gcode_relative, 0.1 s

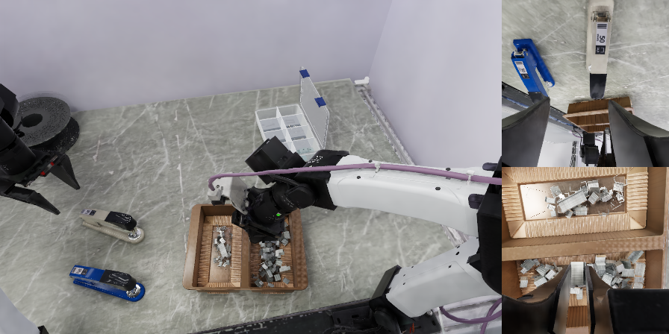R 193 -79 84, 14 55 -82, 97 -25 -1, 15. L 315 293 139, -10 -16 -98, 87 -50 0, 59. Camera -137 -12 711, 62 -11 -77, -18 -98 0

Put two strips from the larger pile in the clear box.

T1 G91 G1 X16.9 Y-2.2 Z7.1 A-0.6 B-0.4 C-4.6 S9.9
T2 G91 G1 X0.0 Y0.0 Z0.0 A0.0 B0.0 C0.0 S60.0
